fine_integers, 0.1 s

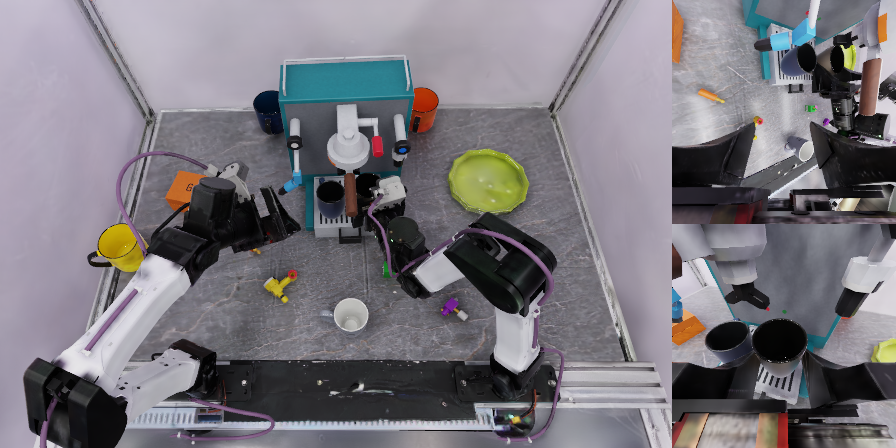R 386 -35 113, 95 31 0, 31 -95 0, 62. L 259 151 180, 63 -43 -65, -3 -85 53, 84. Camera -162 11 952, 49 3 -87, 1 -100 -2
38612,-3538,11328,-20514,-3260,-20449,6167,25901,15141,17975,24458,2098,8785,8400

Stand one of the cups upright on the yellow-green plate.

36732,-6537,11420,-21154,-2237,-21016,2122,25908,15138,17989,24454,2098,8789,8400
